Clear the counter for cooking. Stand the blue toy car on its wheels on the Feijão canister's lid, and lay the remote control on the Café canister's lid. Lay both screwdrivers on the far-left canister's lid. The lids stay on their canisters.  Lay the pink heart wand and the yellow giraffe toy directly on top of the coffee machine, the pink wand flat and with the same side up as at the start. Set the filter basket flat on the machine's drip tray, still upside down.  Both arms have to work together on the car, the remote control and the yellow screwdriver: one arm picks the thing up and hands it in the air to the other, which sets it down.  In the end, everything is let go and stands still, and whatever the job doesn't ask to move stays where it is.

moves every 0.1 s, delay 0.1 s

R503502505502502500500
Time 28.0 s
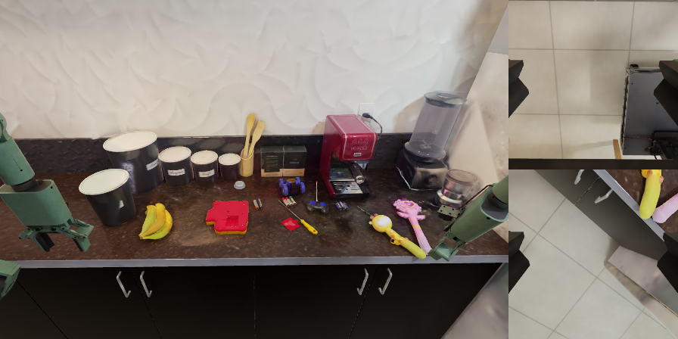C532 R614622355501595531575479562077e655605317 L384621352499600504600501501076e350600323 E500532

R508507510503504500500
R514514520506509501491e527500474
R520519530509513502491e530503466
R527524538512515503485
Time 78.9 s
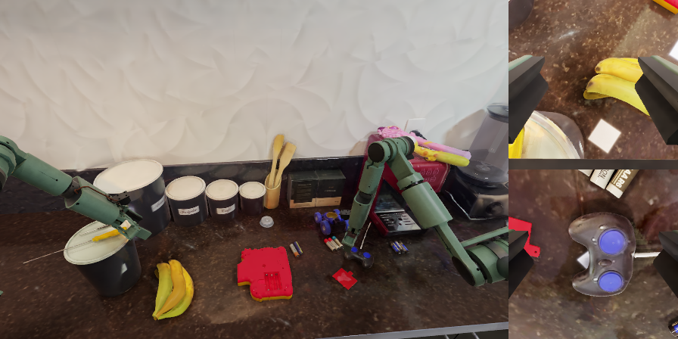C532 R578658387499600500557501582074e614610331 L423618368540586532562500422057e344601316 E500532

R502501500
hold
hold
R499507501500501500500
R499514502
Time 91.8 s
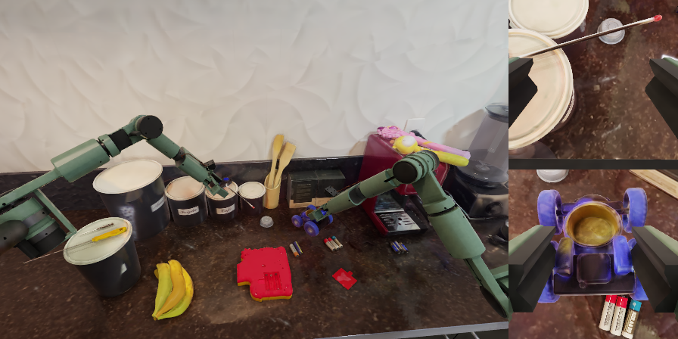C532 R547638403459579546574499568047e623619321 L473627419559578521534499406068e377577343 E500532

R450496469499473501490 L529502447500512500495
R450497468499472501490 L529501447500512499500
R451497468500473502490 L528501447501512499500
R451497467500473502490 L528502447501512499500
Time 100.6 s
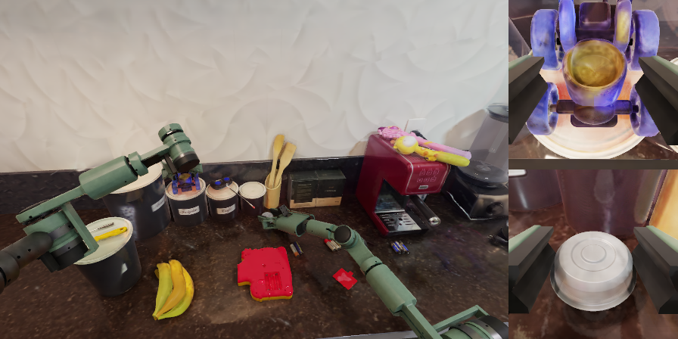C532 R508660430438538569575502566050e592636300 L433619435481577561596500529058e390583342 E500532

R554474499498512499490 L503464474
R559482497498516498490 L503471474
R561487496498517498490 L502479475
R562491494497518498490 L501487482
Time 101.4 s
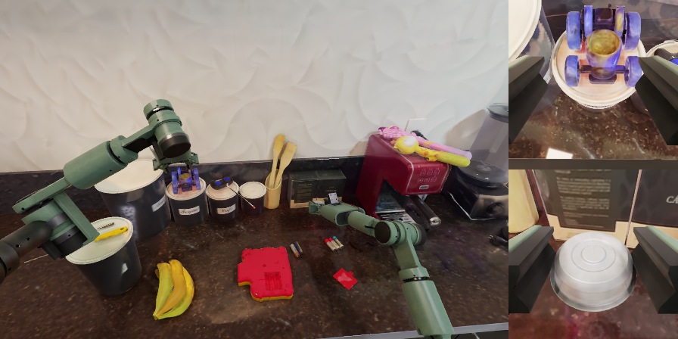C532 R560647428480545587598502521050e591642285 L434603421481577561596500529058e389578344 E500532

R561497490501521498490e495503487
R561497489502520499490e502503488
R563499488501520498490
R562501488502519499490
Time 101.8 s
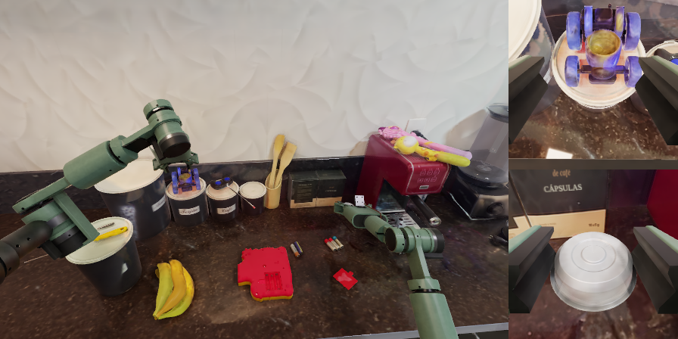C532 R591646423513544589599500485050e587643279 L435603421481577561596500529058e389578344 E500532

R560504488503518499490e504502492
R561509488502517499490e512503494
R561512488501516498490
R551515490501513499490
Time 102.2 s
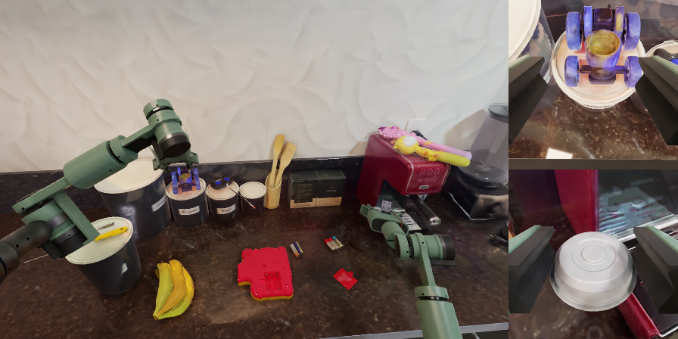C532 R613648419534541585593501463050e587643276 L434603421481577561596500529058e389578344 E500532

R543516492501510499490e517503497
R529513494500506499490e520503498
R519507496500503498490
R508503498
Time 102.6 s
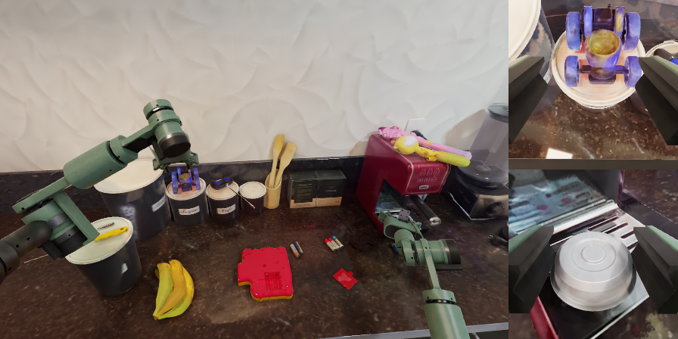C532 R629654416545540580587501451050e591644275 L434603421481577561596500529058e389578344 E500532

hold
hold
hold
R502501504
R504503507
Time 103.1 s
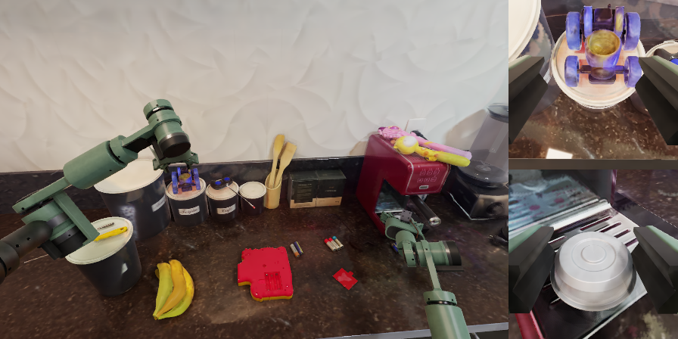C532 R630655416546540580587501450050e592644275 L434603421481577561596500529058e389578344 E500532

R508505511
R510507516
R506507511
R502507504e509500504
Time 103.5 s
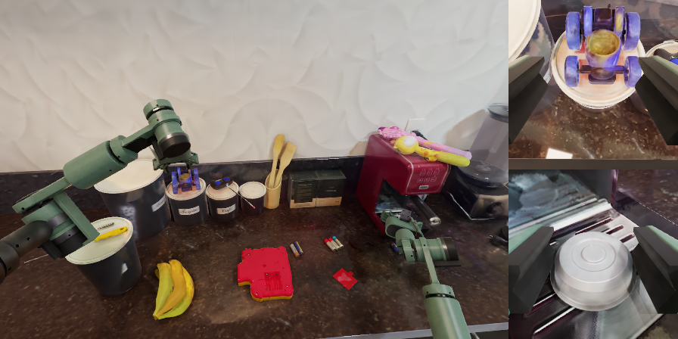C532 R633658421546540580587501450050e594644278 L434603421481577561596500529058e389578344 E500532

R501503501500501500517e509500502
R501500500499501500517
R500500500499500500515
R500500500500500500507
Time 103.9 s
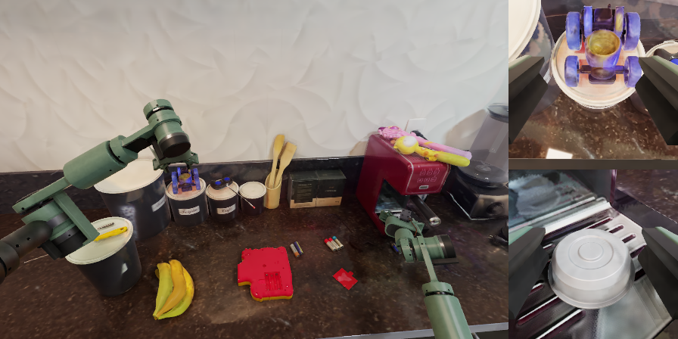C532 R634659421547540579586501449064e596644279 L434603421481577561596500529058e389578344 E500532

hold
hold
R497499495
R494497490
R487493480
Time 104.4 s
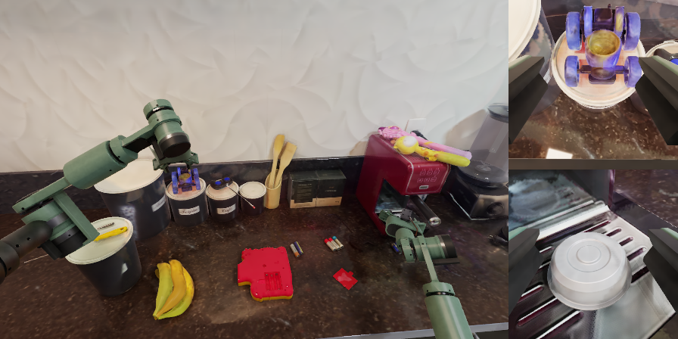C532 R634658420547540579586501449064e596644276 L434603421481577561596500529058e389578344 E500532

R481491471500499500500
R477492470e496505474
R475492471e497503476
R481494480
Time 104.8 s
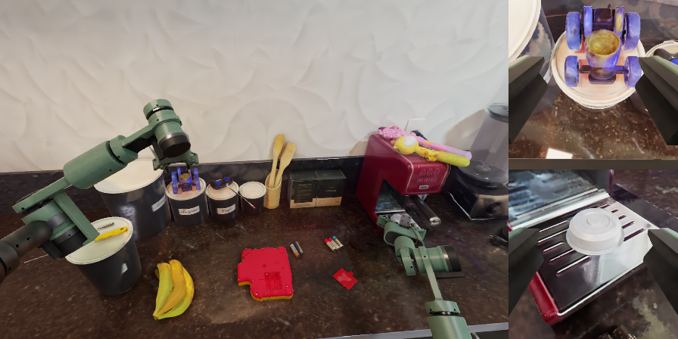C532 R626654409546540579586501450064e593645269 L434603421481577561596500529058e389578344 E500532

R488497489
R495498496
Re507501500
Re508501500
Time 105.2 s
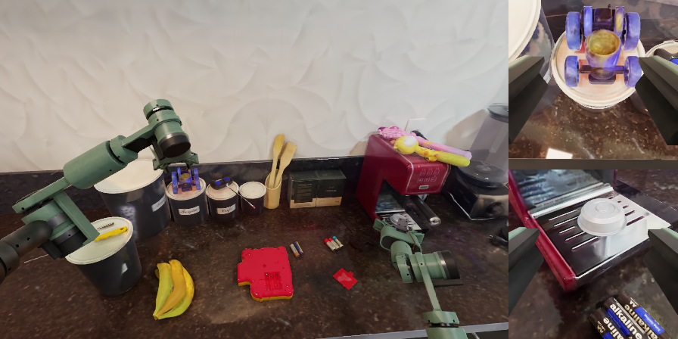C532 R620654404546540579587501450064e591646265 L434603421481577561596500529058e389578344 E500532

hold
hold
hold
hold
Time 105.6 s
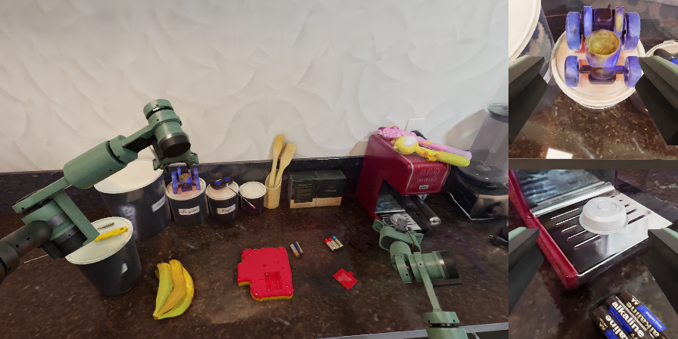C532 R621653405546540579587500450064e593646265 L434603421481577561596500529058e389578344 E500532

hold
hold
hold
hold
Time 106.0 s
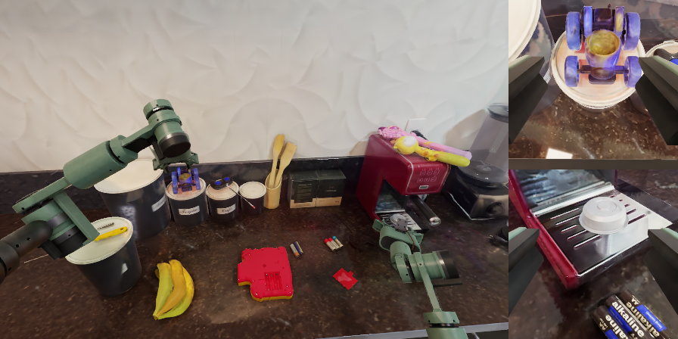C532 R621653405546540579587500450064e593646265 L434603421481577561596500529058e389578344 E500532

hold
hold
hold
hold
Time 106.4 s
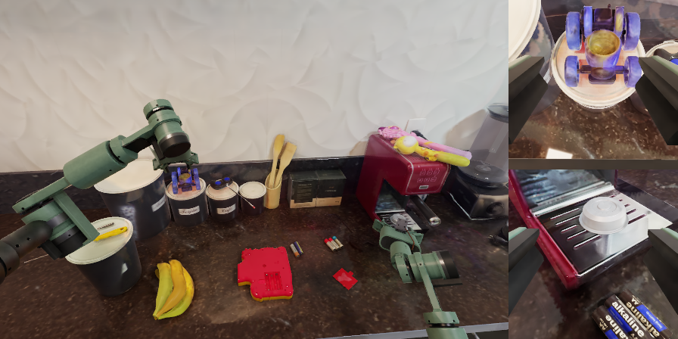C532 R621653404546540579587501450064e593646265 L434603421481577561596500529058e389578344 E500532

hold
hold
hold
hold
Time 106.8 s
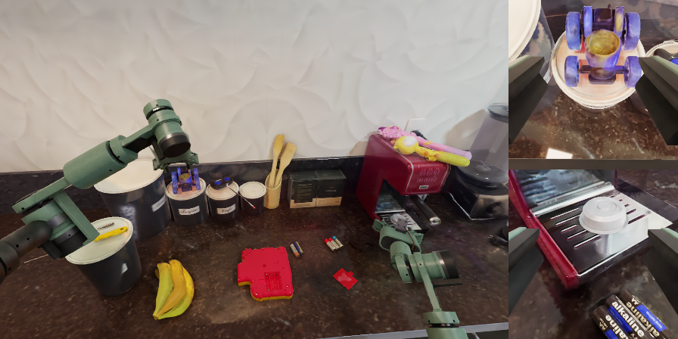C532 R621653404546540579587501450064e593646265 L434603421481577561596500529058e389578344 E500532

done
